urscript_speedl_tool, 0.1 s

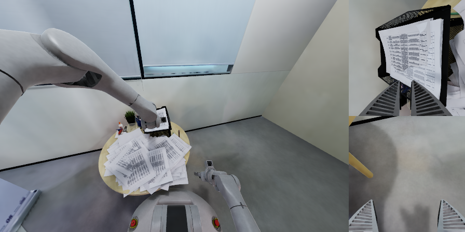R 249 845 380, 0 87 49, 100 1 -1, 119. L -174 504 632, -20 60 77, 15 80 -58, 19. Base. Camera 756, 1 58 82, 100 -2 0

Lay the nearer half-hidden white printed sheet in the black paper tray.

speedl(in_tool([0.000, 0.000, 0.000, 0.00, 0.00, 0.00]), a=5) # right
rq_move(3) # right
speedl(in_tool([-0.295, 0.198, -0.002, -0.57, -0.25, -0.05]), a=5) # left
rq_move(213) # left
set_base([0.000, 0.000, 0.00])
